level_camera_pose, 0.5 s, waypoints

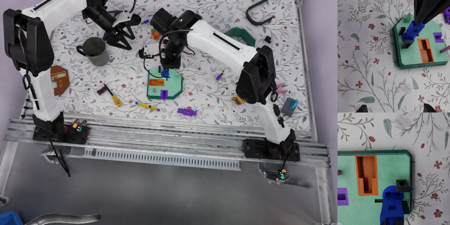R -7 757 434, -25 97 1, 4 0 100, 9. L -142 721 512, 65 72 -25, -16 -19 -97, 53. Camera 854, 0 95 31, 100 -1 0
R498689359475597501504500600009 L464680378565572475484481403053

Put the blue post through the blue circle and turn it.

R498692359475597501504500600000 L464680378565572475484481403054
